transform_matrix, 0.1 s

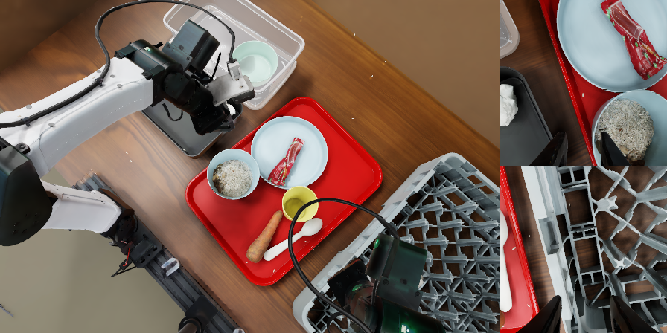R 238 -170 151, 16 -3 -99, -23 -97 0, 33. L 313 227 134, 32 -37 -87, -40 -89 23, 23. Camera 142 4 772, 20 18 -96, 70 -72 1
right matrix: 0.960 -0.228 0.162 0.238 -0.225 -0.974 -0.034 -0.170 0.166 -0.004 -0.986 0.151; gripper: 0.033
left matrix: 0.859 -0.399 0.322 0.313 -0.276 -0.889 -0.366 0.227 0.432 0.225 -0.873 0.134; gripper: 0.023

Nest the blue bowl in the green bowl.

left matrix: 0.816 -0.485 0.316 0.296 -0.351 -0.849 -0.396 0.207 0.460 0.212 -0.862 0.127; gripper: 0.024
